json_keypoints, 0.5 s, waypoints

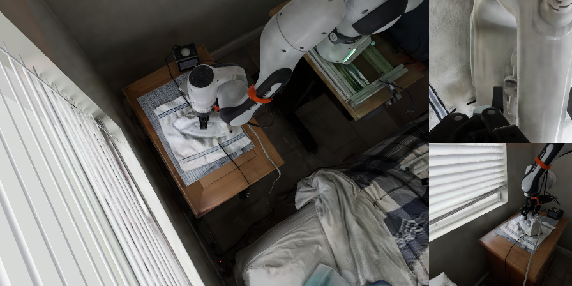R 593 -37 106, 0 0 -100, 55 84 0, 54. Camera 766 300 1144, -14 -22 -97, -84 54 0
{"arm": {"points": [592.6, -36.9, 226.1, 572.4, -67.8, 106.2, 612.9, -6.4, 106.0]}}

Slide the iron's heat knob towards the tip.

{"arm": {"points": [592.5, -36.5, 228.1, 572.3, -67.8, 108.2, 613.1, -6.2, 108.0]}}
